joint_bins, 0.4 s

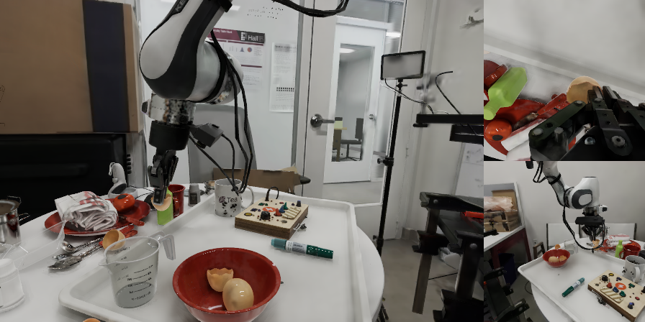R joints 16 52 -13 -92 23 152 -33, 725 51 122, 18 5 -98, -36 93 -2, 5. Camera 344 485 306, 39 -90 -18, -92 -40 2

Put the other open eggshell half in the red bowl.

135 112 134 99 127 140 119 0
